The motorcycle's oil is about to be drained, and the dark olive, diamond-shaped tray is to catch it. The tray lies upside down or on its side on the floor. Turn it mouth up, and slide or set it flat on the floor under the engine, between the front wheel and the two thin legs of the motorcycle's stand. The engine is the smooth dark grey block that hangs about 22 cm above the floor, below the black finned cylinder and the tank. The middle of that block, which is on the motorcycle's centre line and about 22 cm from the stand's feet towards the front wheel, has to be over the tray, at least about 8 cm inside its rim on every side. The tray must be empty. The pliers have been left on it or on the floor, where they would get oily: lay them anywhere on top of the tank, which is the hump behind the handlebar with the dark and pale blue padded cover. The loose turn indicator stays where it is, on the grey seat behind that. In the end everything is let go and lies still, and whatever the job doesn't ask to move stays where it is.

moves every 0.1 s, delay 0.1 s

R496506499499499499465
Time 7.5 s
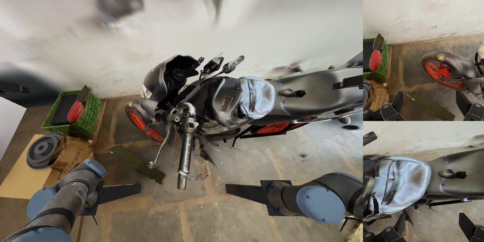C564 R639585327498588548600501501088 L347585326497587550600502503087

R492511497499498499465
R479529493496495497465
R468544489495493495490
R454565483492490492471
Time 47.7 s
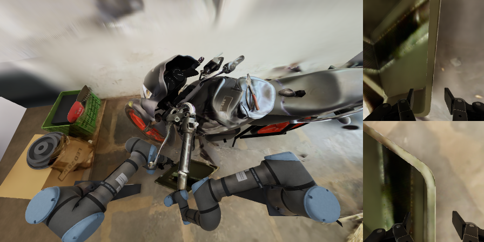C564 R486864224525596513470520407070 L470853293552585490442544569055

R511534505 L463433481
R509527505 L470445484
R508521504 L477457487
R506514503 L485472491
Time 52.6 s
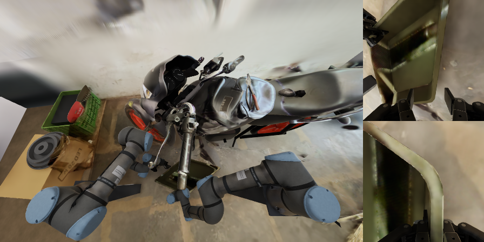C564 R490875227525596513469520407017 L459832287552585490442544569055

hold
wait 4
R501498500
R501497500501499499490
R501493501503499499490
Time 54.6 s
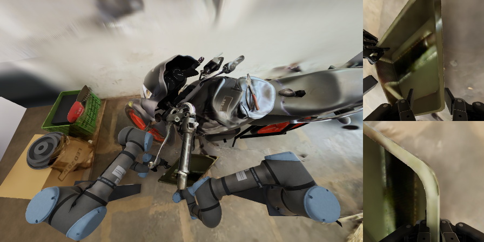C564 R504871241524594526488530405011 L459832288552585490442544569055

R573496571500477501490
R576496571501478501490
R578497570501478501490
R581498570501479500490
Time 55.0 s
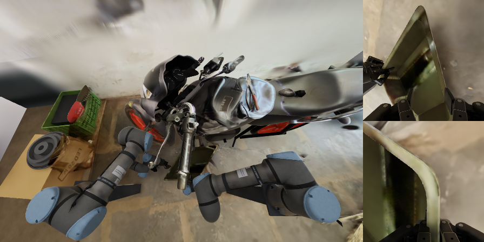C564 R521870258518594530505529404011 L459832288552585490442544569055

R586499570501479500490
R586498569501480500490
R587498569501481500490
R587498567501482500490
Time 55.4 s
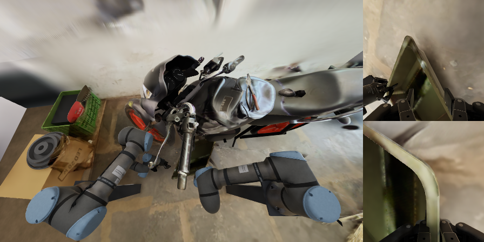C564 R540870275512594532522529407011 L459832288552585490442544569055

R587498566501482500490
R586498564501483500490
R586499562501484500490
R583499560501485500490
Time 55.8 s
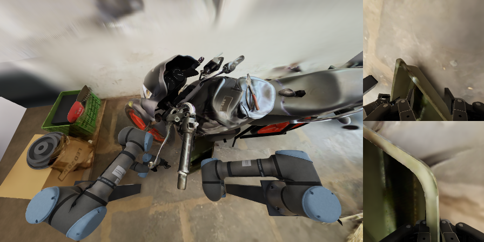C564 R560870291507594534535529411011 L459832288552585490442544569055

R582499557501485500490
R579499555501486500490
R576499553501486500490
R573499551501487500490
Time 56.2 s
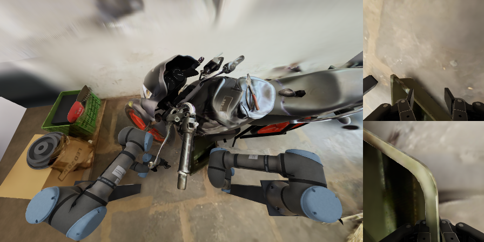C564 R580870305502594534546529416011 L459832288552585490442544569055

R571500549501488500490
R570502548501488500490
R569503547501489500490
R566505545501490500490
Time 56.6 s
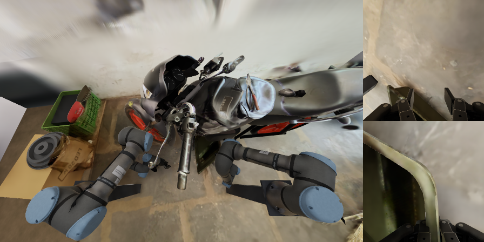C564 R596871317498594534555529421011 L459832288552585490442544569055

R564505543501490500490
R558505539501491499490
R553505535501492499490
R545504529501493499490
